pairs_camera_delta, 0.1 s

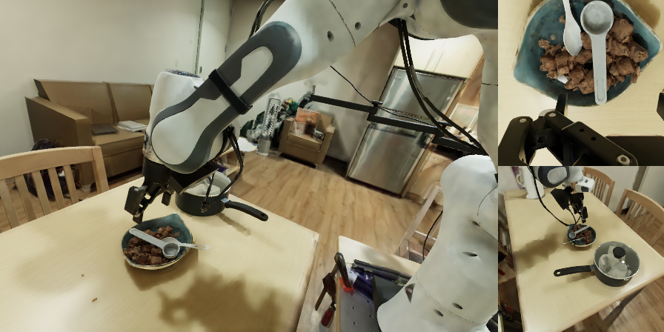R -242 117 551, -34 84 43, -37 30 -88, 88. Camera 511, 20 -90 -40

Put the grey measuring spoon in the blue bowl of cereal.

position x=+7 y=+4 z=-1 rotation rx=+0.2 ry=+1.4 rz=-0.9
